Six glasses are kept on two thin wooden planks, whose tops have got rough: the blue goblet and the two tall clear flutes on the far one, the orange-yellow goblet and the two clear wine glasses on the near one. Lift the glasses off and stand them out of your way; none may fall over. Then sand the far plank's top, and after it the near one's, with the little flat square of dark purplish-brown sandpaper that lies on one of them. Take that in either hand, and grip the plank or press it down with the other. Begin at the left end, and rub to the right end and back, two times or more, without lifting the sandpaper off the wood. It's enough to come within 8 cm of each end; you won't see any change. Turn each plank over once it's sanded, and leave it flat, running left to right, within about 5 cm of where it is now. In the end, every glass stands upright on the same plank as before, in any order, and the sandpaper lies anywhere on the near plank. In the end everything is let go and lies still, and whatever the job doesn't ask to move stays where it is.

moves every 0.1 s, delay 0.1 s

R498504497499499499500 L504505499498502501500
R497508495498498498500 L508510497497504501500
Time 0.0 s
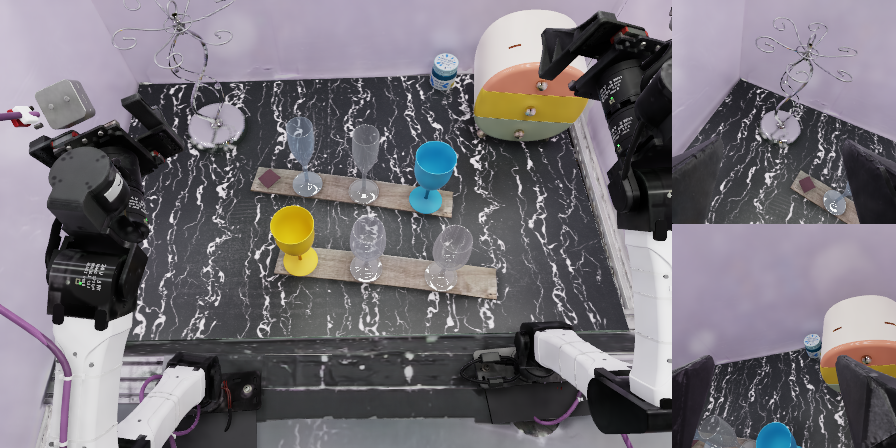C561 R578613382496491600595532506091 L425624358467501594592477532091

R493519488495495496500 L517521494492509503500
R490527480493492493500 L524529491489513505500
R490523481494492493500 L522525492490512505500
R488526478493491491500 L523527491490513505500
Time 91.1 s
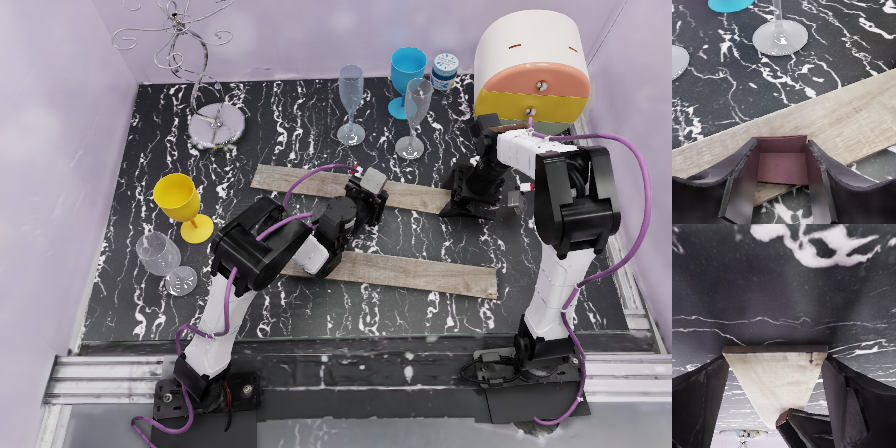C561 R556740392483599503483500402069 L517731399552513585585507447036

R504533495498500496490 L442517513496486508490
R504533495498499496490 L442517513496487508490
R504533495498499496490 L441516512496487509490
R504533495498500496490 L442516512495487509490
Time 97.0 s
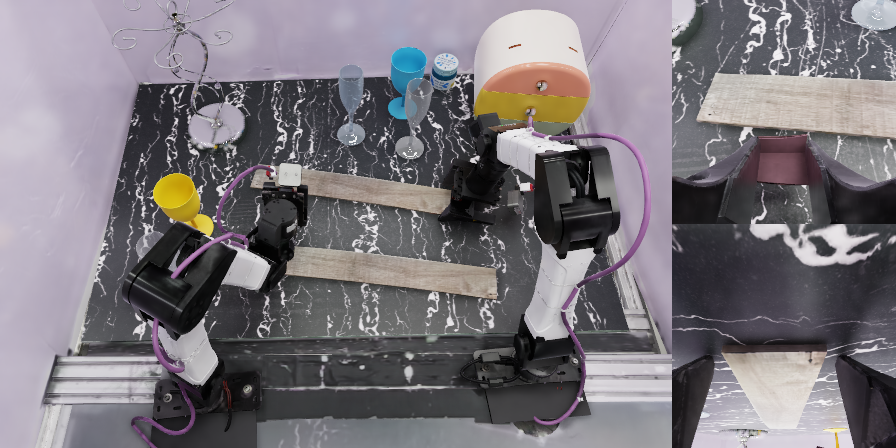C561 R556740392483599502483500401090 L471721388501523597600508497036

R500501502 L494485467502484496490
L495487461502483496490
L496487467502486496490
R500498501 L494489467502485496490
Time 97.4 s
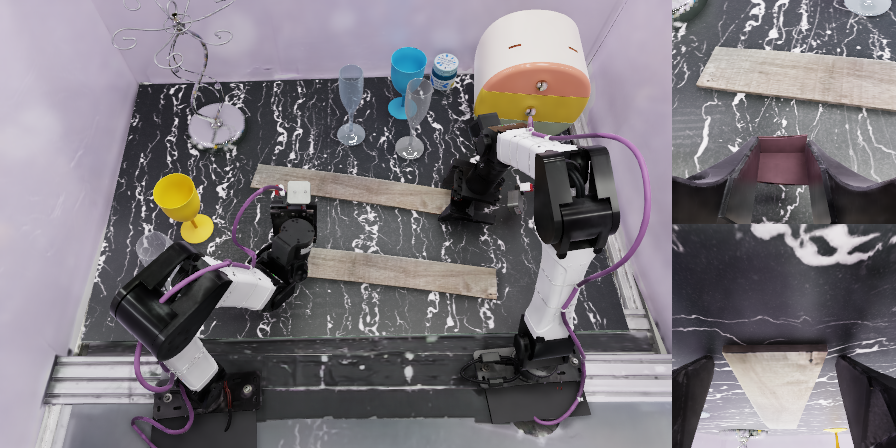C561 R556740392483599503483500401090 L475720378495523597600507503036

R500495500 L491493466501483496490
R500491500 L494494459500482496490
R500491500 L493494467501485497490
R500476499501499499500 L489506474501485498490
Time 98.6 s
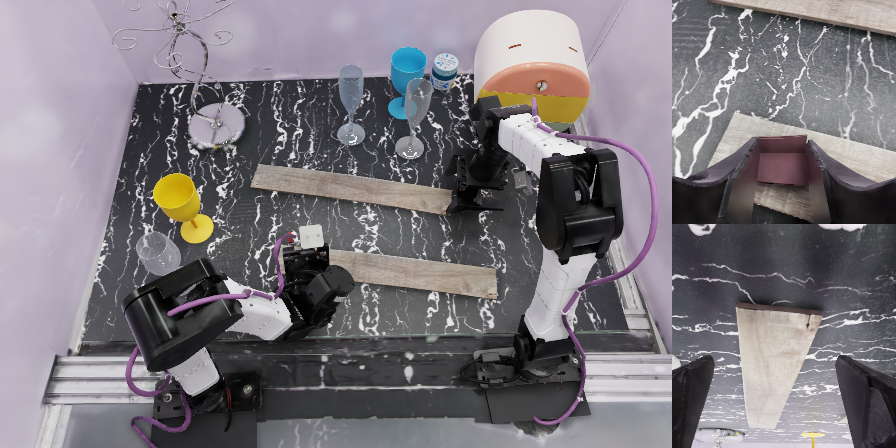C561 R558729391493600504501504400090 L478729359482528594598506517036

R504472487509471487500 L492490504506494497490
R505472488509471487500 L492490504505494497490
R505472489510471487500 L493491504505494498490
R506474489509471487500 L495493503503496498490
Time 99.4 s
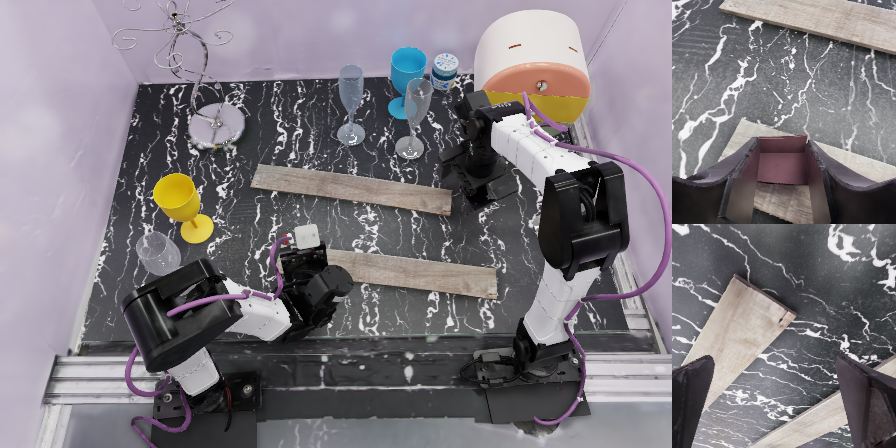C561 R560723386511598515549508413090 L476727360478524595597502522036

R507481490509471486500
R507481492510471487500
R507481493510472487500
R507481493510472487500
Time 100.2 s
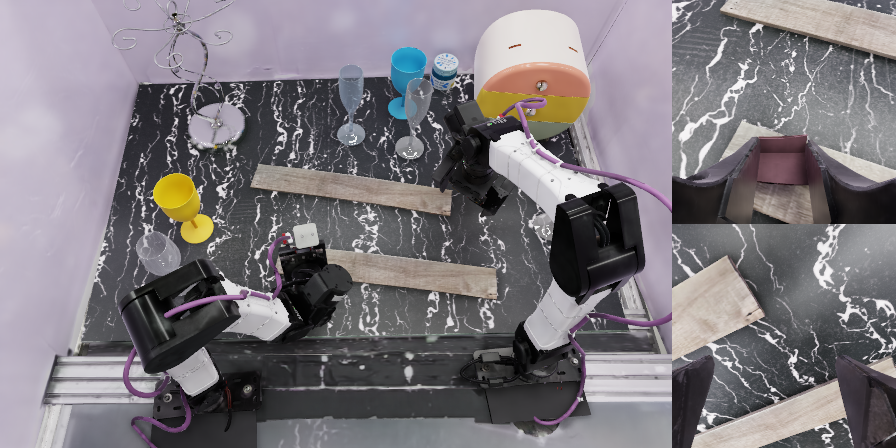C561 R563719381520593531582501443090 L476726360478524595597502523036

R503484497508484493500
R503485500508486494500
R502487500507489495500
R502488500506492497500
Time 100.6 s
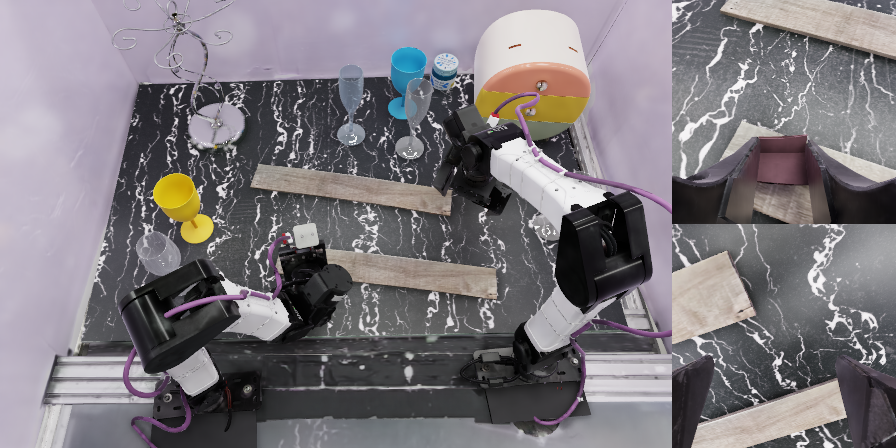C561 R564718380521591536588498453090 L476726360478524595597502523036

R501488500506495498500
R501488500506496499500
R501489499505496499500
R500488500505496500500
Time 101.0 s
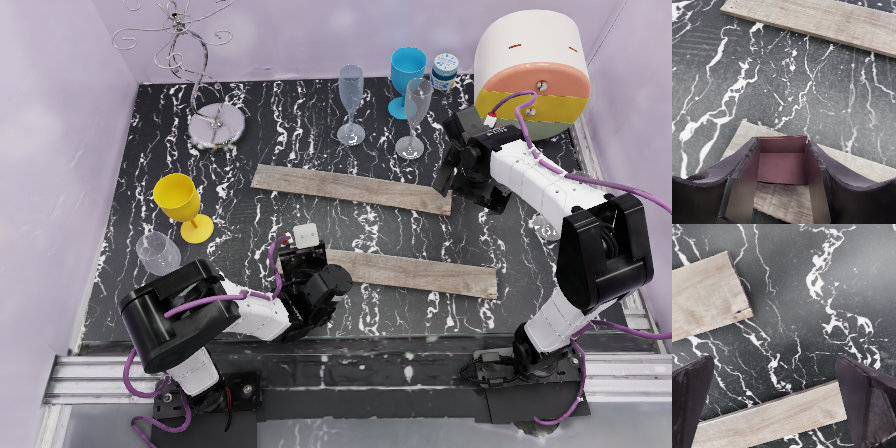C561 R564718380521590537589498455090 L476727360478524594597502522036

R500489500505497500500
R499493501503498500500
hold
R500502500
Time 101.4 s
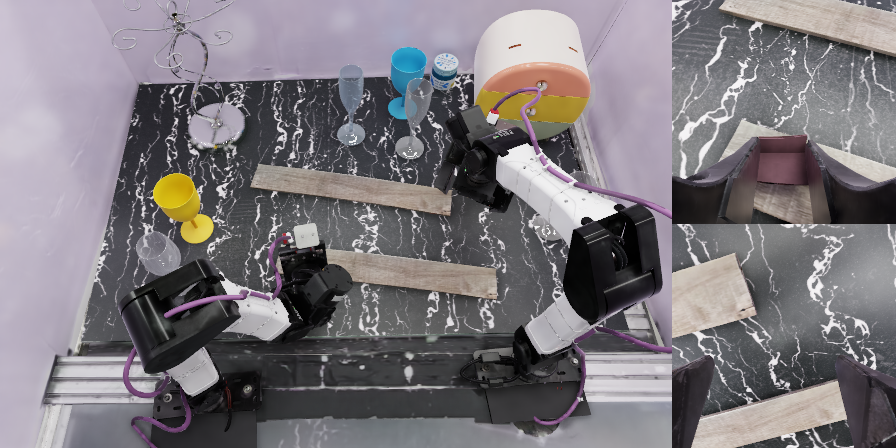C561 R564714381520588542590500457090 L476727360478524594598502522036

R500503500
R500503500
R500503500
R500503500
R500503500
R500502500
R500502500
R500502500
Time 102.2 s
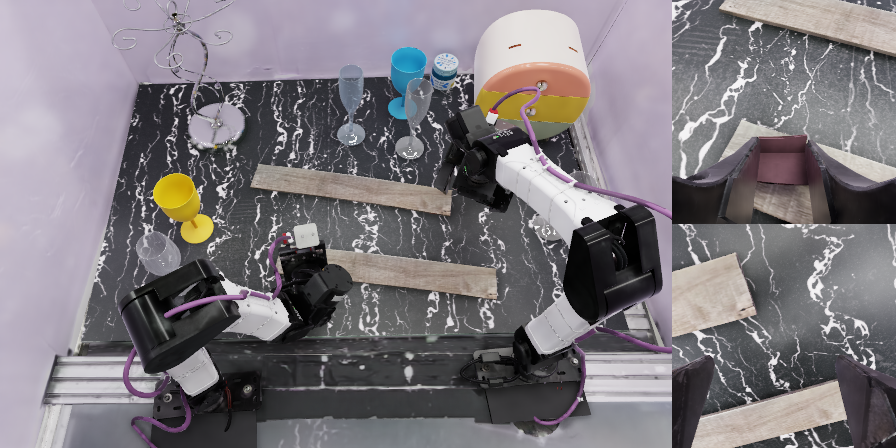C561 R564715381520589542590500457090 L476727360478524594598502522036

hold
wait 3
R495500502501497500500 L501503498
R491500504501494501500 L501505497501500501490
R480500508502486501500 L501509496
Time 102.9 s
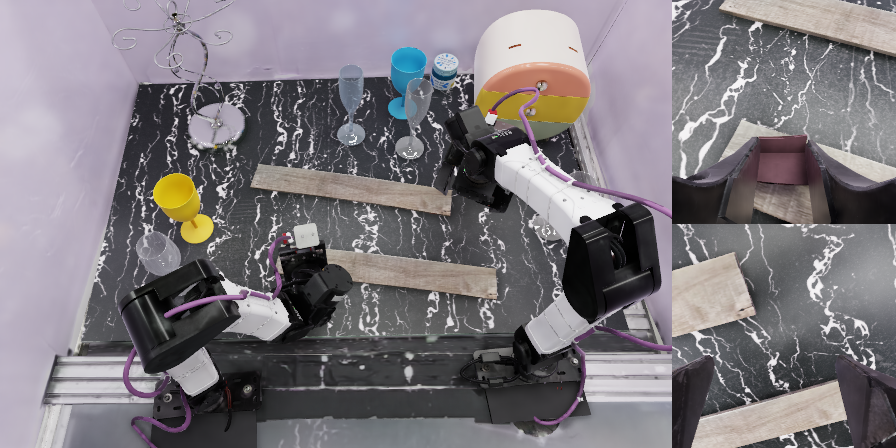C561 R563715381520589542591499458090 L476727360478524594598502522036

R470500511503479502500 L502513495
R462499513504474503500 L500516495
R458498515505471504500 L499516495
R458496517505470504500 L499514495
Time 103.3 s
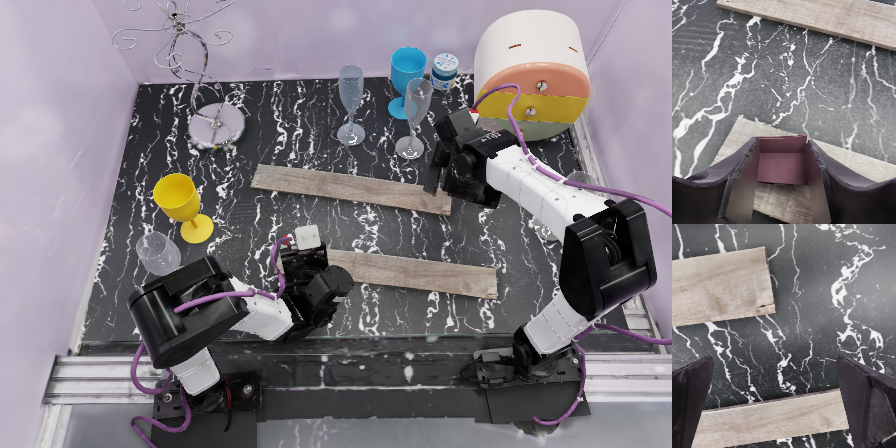C561 R557716382513588545596499473090 L477729360478525594598503522036

R458495518505468504500 L498512496
R457494518506468504500 L498509496
R456491520507467505500 L498507496
R455488520508467506500 L498505496502499500519
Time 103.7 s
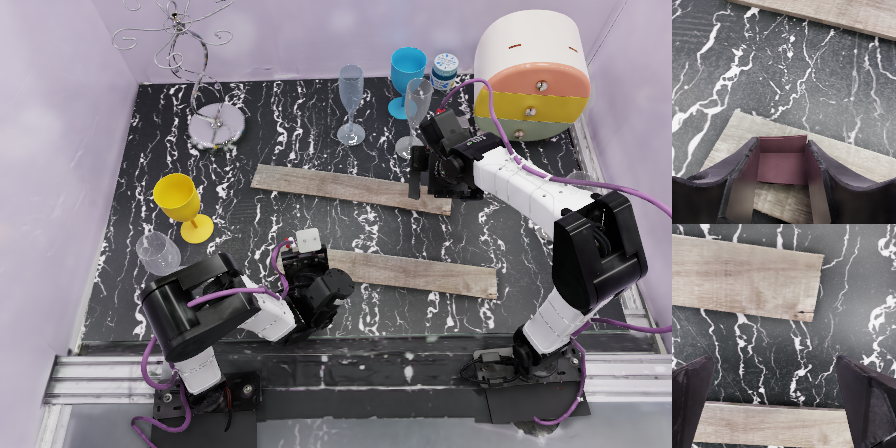C561 R548718385500588548600500499090 L477731360478525594598502522036

R454487521508467507500 L497505496502499501519
R455487520507467507500 L497505495501499501518
R454487519507466507500 L496505495
R454487518507466507500 L497499496
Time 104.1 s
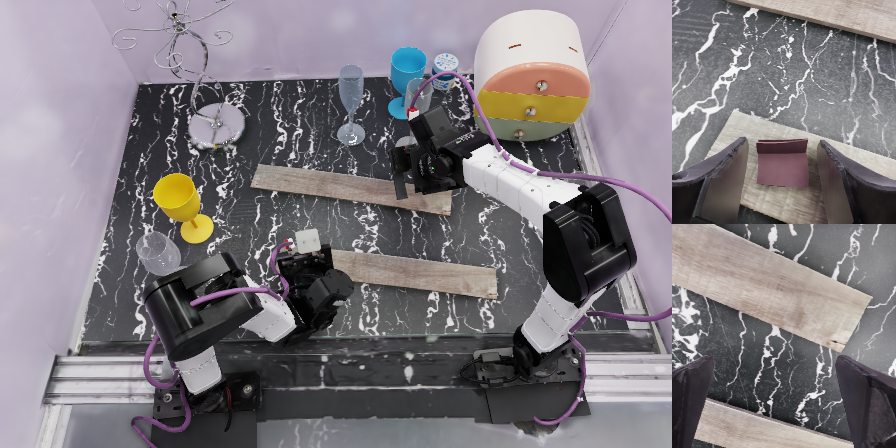C561 R538718389484586548596503526090 L477732360478524595598501522053

R453487517508466507500 L497492498
R454487516508466507500 L498476499
R454487516508466507500 L499462499
R463486513507473506500 L500463500
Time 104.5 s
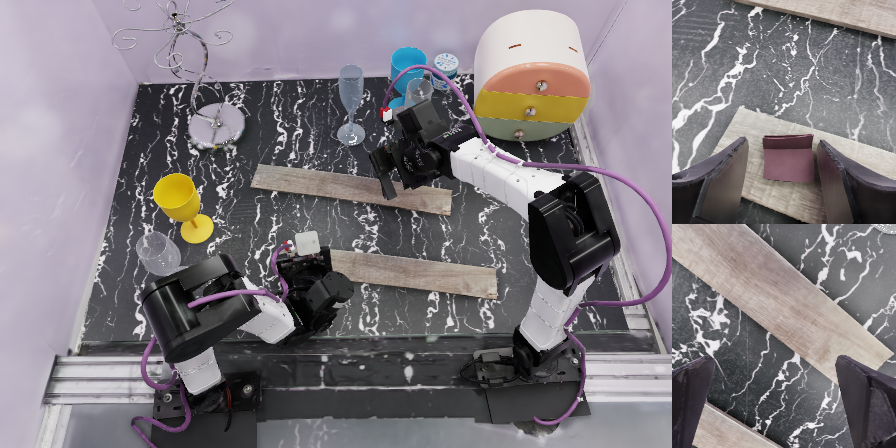C561 R527719393468584543584504555090 L476729358478524595597502522053

R465486512507475506500 L502459500500502497500
R466486510506476506500 L502461498499505495500
R466486510506477507500 L501461497498507494500
R461487511506474507500 L504459497498511488500
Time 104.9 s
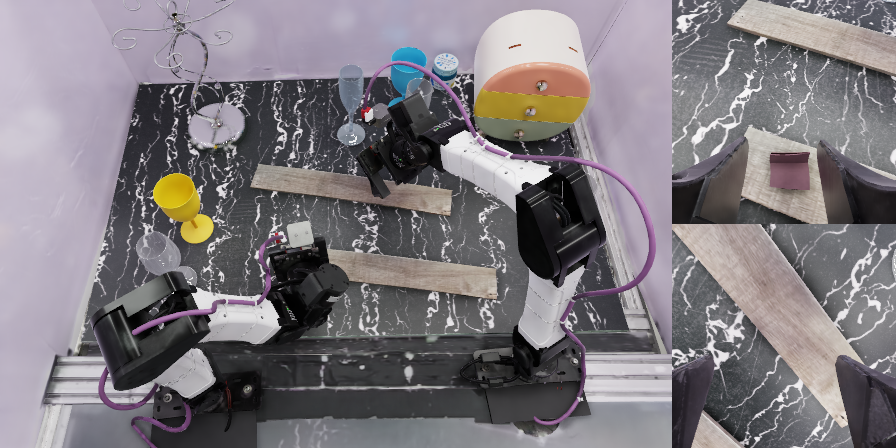C561 R521719396459583539573504568090 L475718358479522595598497522053

R459488510505471507500 L505463496497515485500
R454488511506467507500 L505469496496517483500
R454490509505466507500 L504472495496519482500
R454498505504465506500 L505479493496520483500
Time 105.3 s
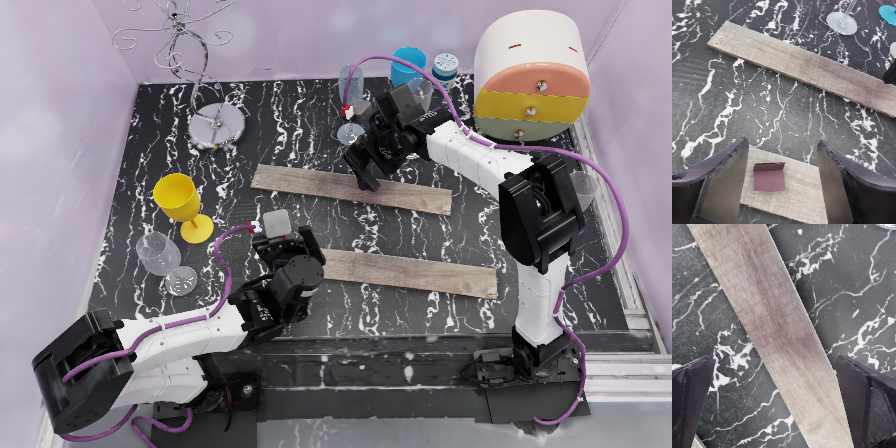C561 R510718401447579531553502585090 L475702357495521598596474510053

R455504503504465506500 L506485491495522484500
R461517501503470505500 L508488490495522483500
R468526497502474505500 L509486490495522483500
R477519495501482505500 L511493490495519487500
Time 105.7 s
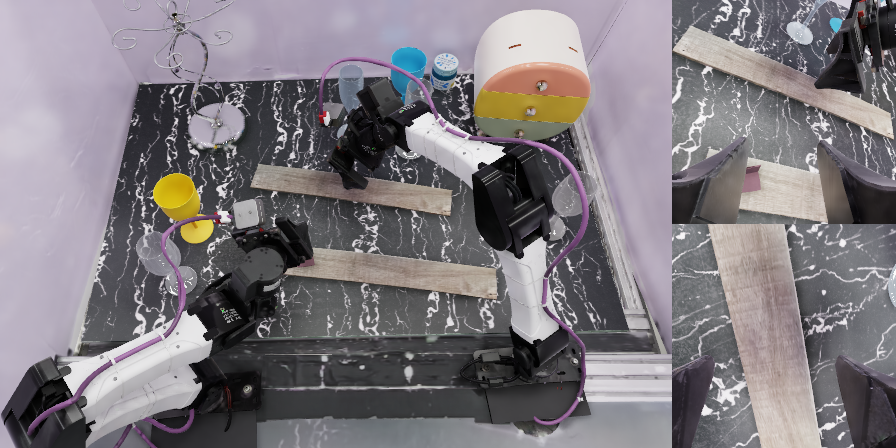C561 R501726404441579518530501595090 L474694357513520597590456497053

R482510497502487506500 L512492490496520487500
R483501500503491507500 L512489489496521485500
R484494501504493508500 L510482488497521481509
R486495499502494507500 L510478487497522479509
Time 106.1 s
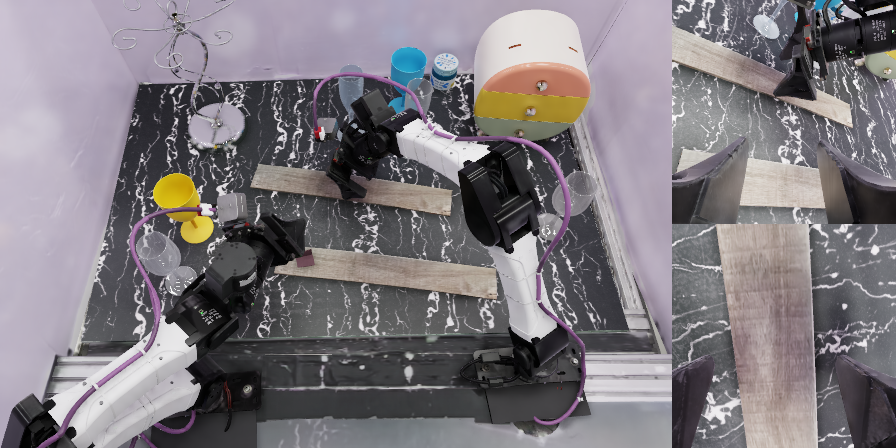C561 R499730404440579514524500597090 L473690356526518595581443488055

R488497497501494506500 L513474484498524478512
R489498495500495505500 L514474484498525478507
R490498495499495505500 L515471483499526477510
R490498494499495504500 L516467482500527476507
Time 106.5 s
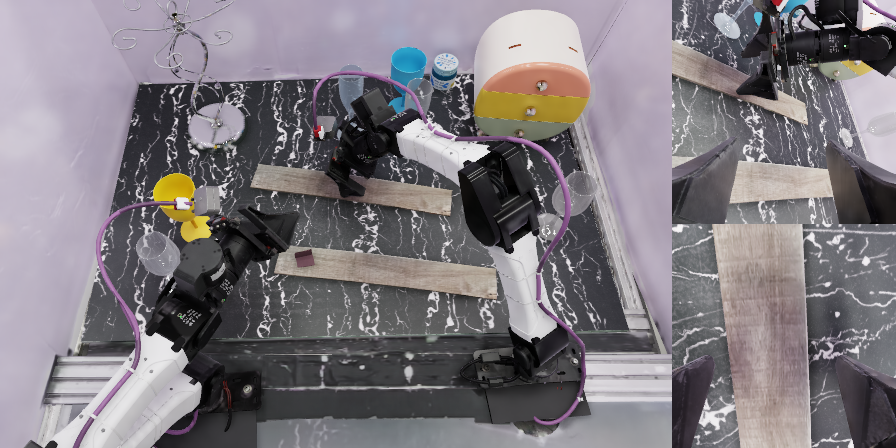C561 R498730404438577515523499597090 L472683355541511590565427479068

R492498494499495504500 L516460482502527475510
R494499496499497503500 L516456481504527474507
R496499498 L515456481505526475510
L514459482505524477507
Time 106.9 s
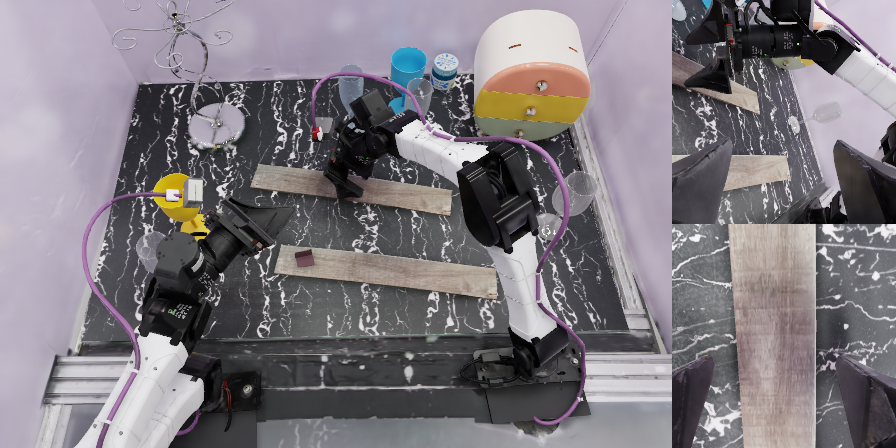C561 R496729403435575512519501598090 L473675353556500583542414471080

L512466483505521482505
L510469484505518485507
R502501500 L507472486506516488506
L505475487505514489500
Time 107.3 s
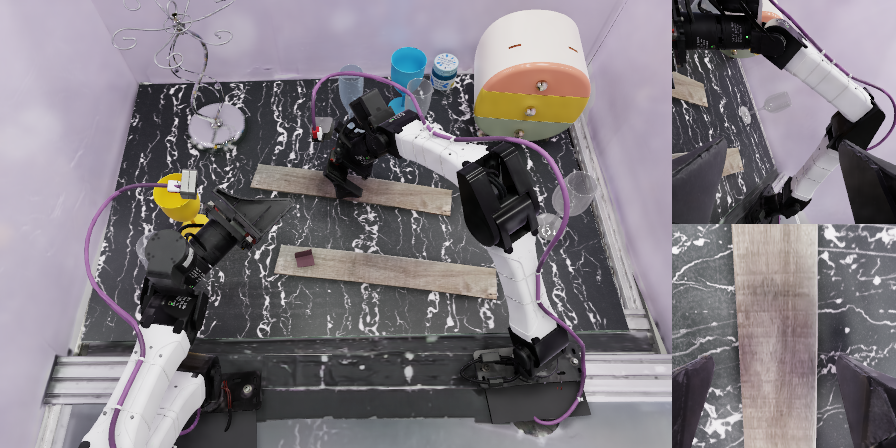C561 R496729403435575511518501598090 L475668352566488574522409466089

L504478489505512491500
L504481489505511492500
L503482489505510493500
L502483490505509493500
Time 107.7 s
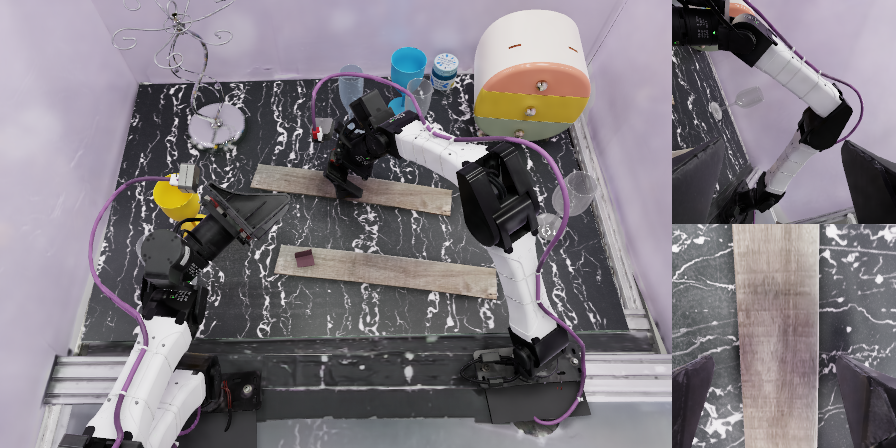C561 R496730403435575511518502598090 L476663351570481569511407464089

L501486491504508495500
L501489492504506497500
L501492492504505499500
L500494492504504500500
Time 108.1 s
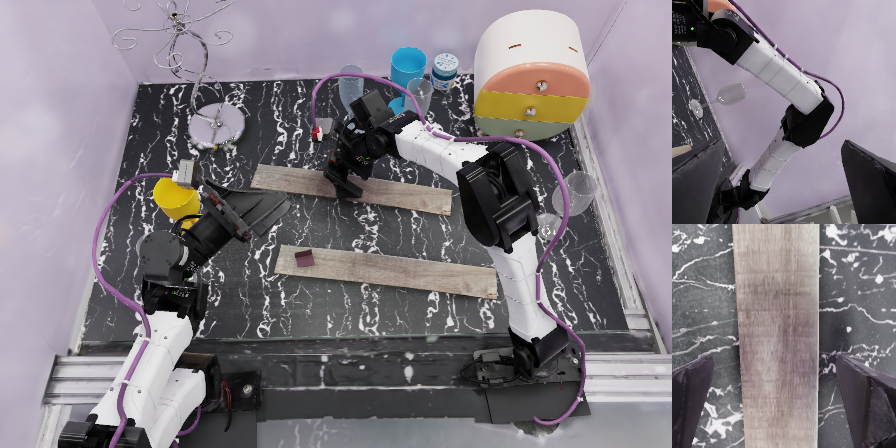C561 R496730403435575511518502598090 L476661351572477566504407463089

L500496493504503501500
L500498494503503502500
L501498495503502502500
L501500497
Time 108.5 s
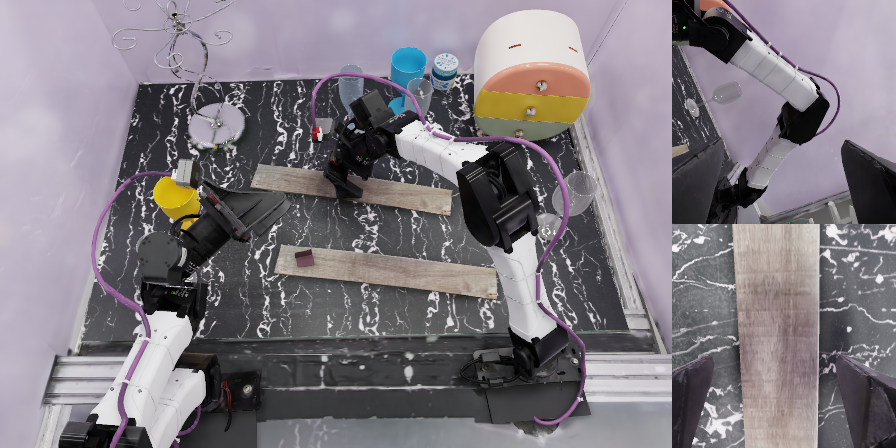C561 R496730403435575511518502598090 L476660349573476564504408462089

hold
hold
hold
hold
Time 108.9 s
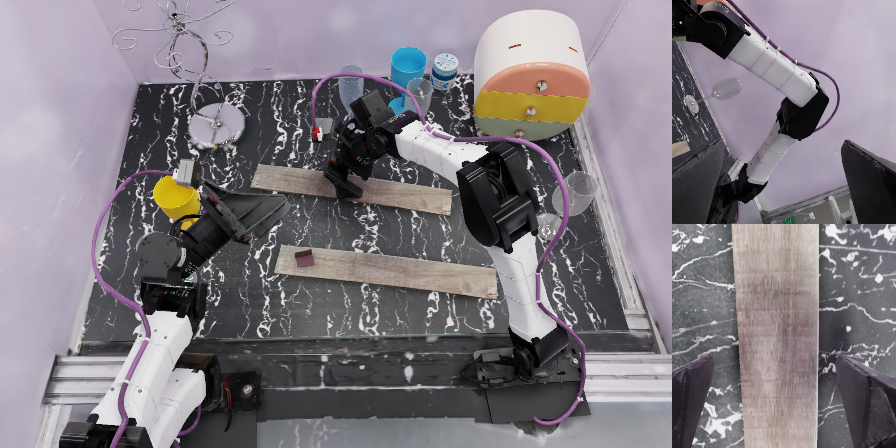C561 R496730403435575511519501598090 L476660349574476563504408461089

hold
R500503501500499500500
R500508501501498500500
R500513501
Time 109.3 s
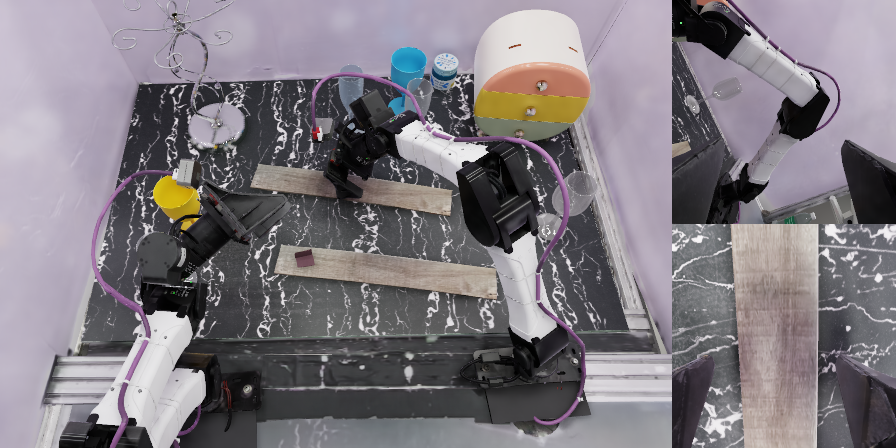C561 R496730403435575511519501598090 L476660349574476563504408460089

R500517502500497500500
R500516502500497500500
R499515503501497500500
R499513502
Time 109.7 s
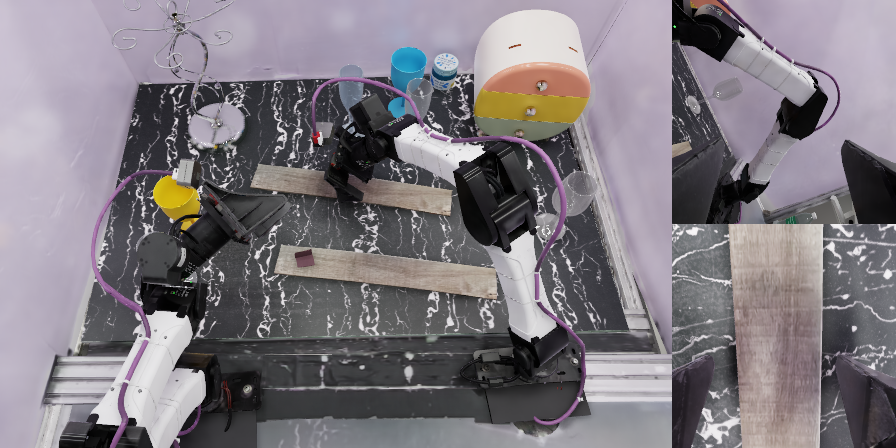C561 R497734403436576510518502598090 L476660349574476563504408460089

R498511502
R499512502
R499513502
R499512502
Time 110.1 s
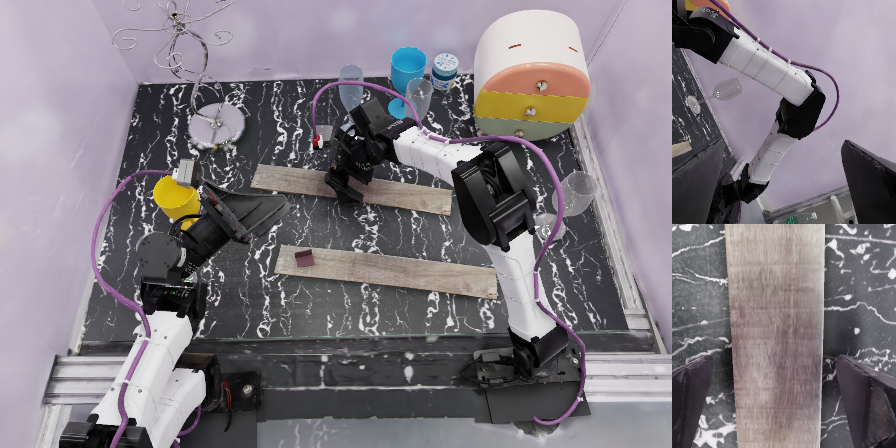C561 R496736403435576511517501598090 L476660349574476563504408460089

R499510502
R499507502
R500506502
R500505501
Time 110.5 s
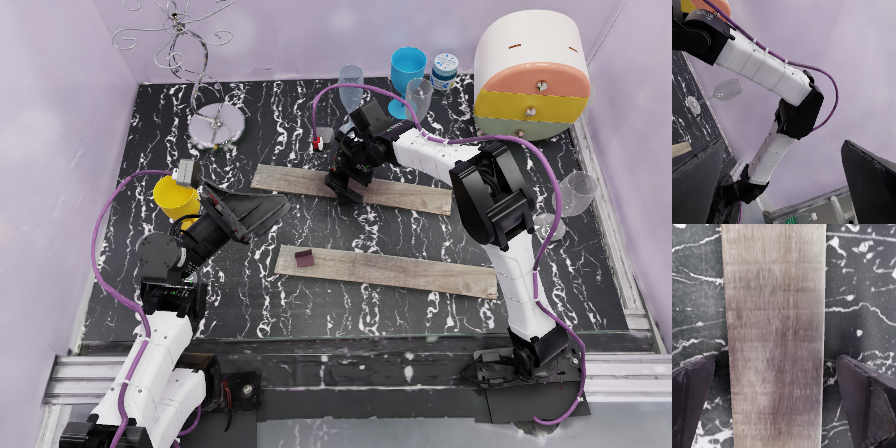C561 R496737403435576511517501598090 L476660349574476563504408460089

R500505501
R499504499
R499502499
R499502498
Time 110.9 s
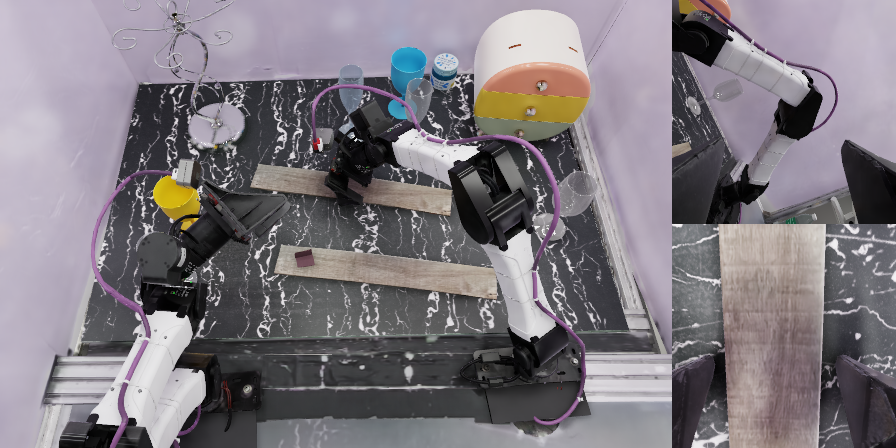C561 R496738403435575511516500599090 L476660349574476563504408460089

R500502499
R500502499
R501502499
R501502499
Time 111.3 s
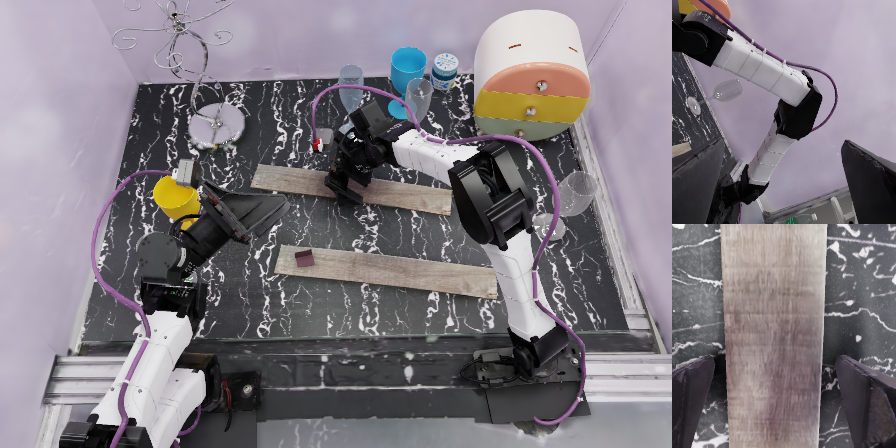C561 R496738403435575510516500599090 L476660349574476563504408460089

R500502499499500500460
R500502499499500500460
R501502499499500499469
R502502498498501499482
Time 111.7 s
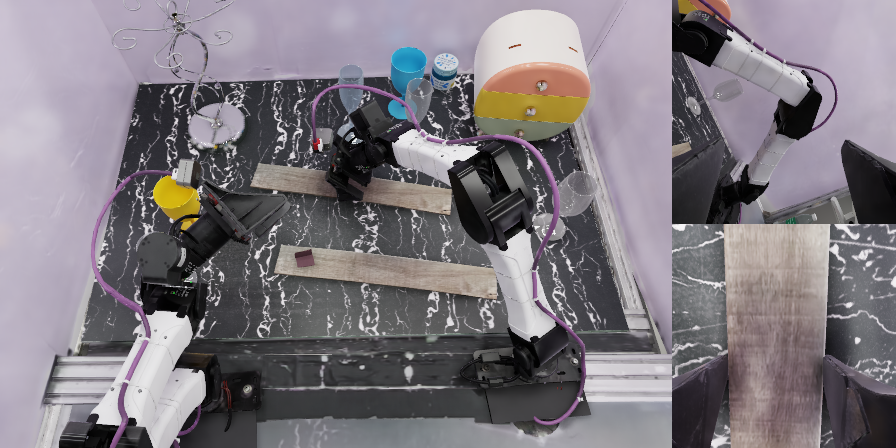C561 R496738403434575510515500599069 L476660349574476563504408460089

R501502498498501499482
R501502498498501499482
R501496498
R502490499
R502476498498501500490
R502461497498501501490
R501458497
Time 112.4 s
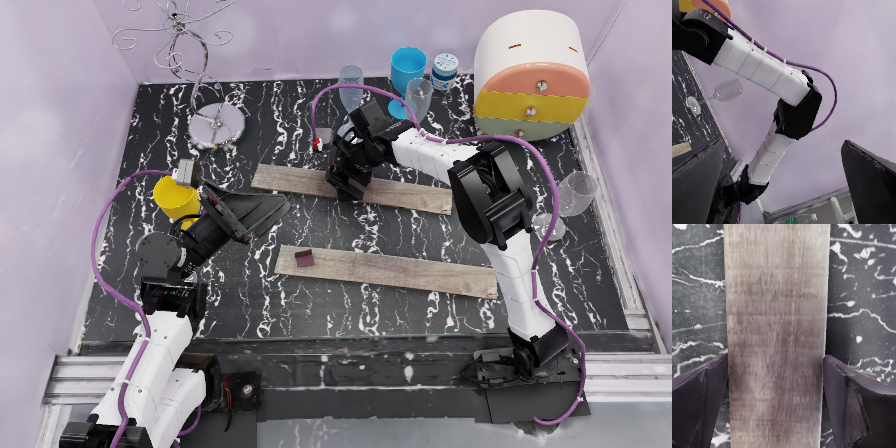C561 R496737402435576508515502599069 L476660349574476563504408460089

R499445497498503507490
R498433497498505511490
R497420497498507515490
R496422502502506514490
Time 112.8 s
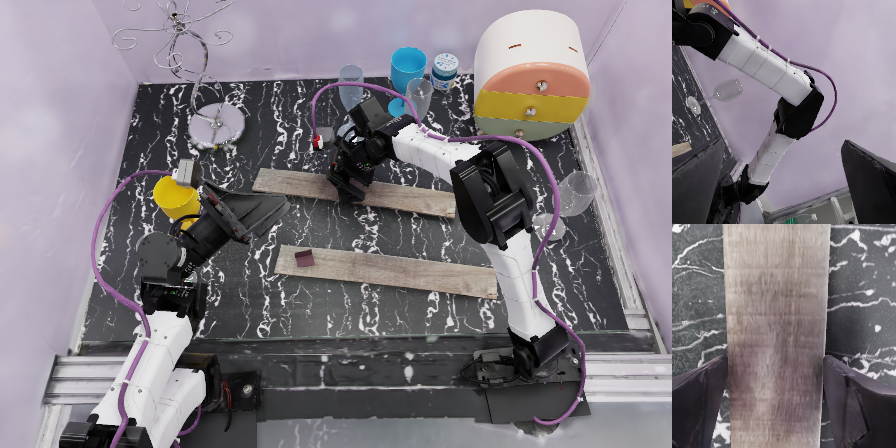C561 R497735399436577503517510598069 L476660349574476563504408460089

R494428506505504513490
R493440507507502511490
R494437503503505514490
R496425500501508519490
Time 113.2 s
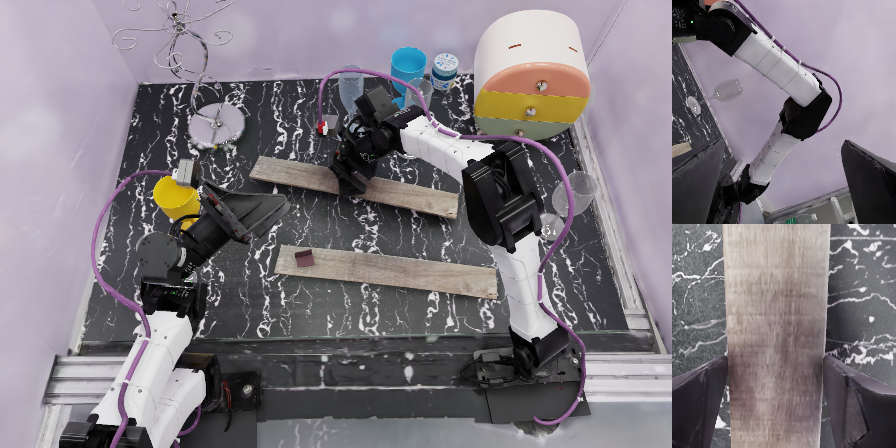C561 R497727399432573503520514597069 L476660349574476563504408460089

R496427501502507518490
R497426501504506518490
R495423500503507520490
R496422495499508522490
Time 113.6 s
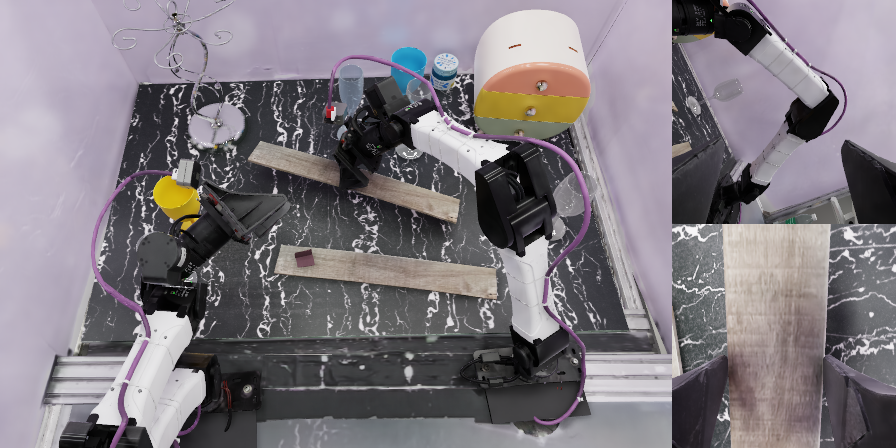C561 R497717398425566505526522594069 L476660349574476563504408460089

R497426495499508521490
R498419496499509524490
R498415494499511527490
R497427495500508522490
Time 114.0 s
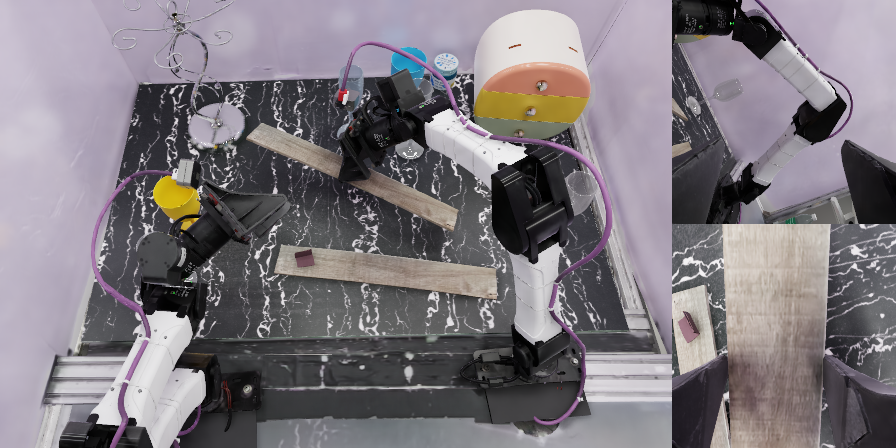C561 R498708395419558506530533589069 L476660349574476563504408460089

R497425494500509524490
R497423495500509526490
R500424491498511528490
R502419491497512530490
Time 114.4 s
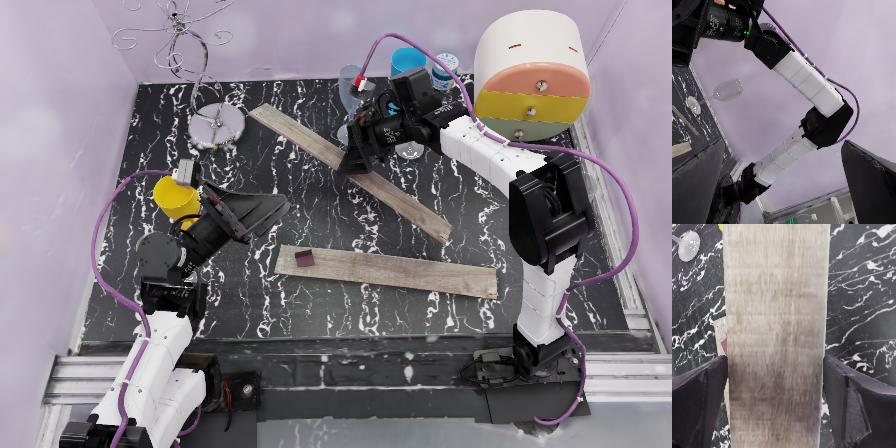C561 R499699392411545510534550580069 L476660349574476563504408460089

R500424497502509525490
R499425496503509526490
R500427495502510526490
R504432491499512528490
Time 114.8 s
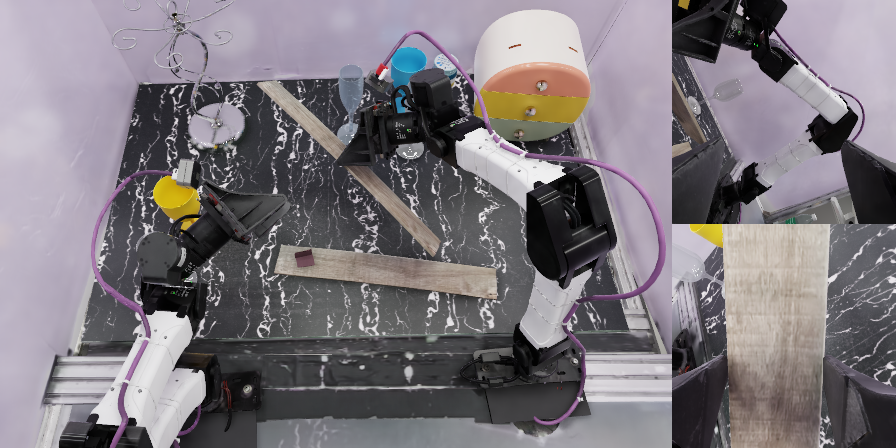C561 R498690390406530517533562571069 L476660349574476563504408460089

R505429492498513530490
R506427494500514531490
R506427496500516532490
R508430497500517532490
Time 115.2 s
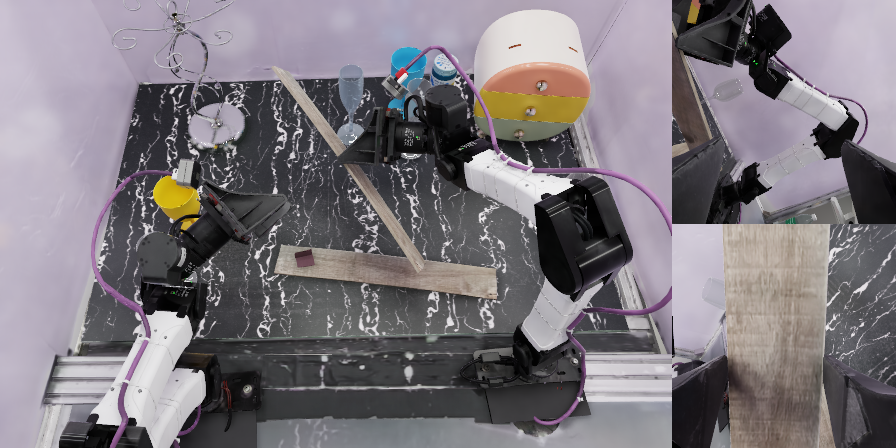C561 R499684387404515525527578557069 L476660349574476563504408460089

R508431497500517532490
R509433496501517532490
R510433496501518533490
R510434494501518533490 L503501504
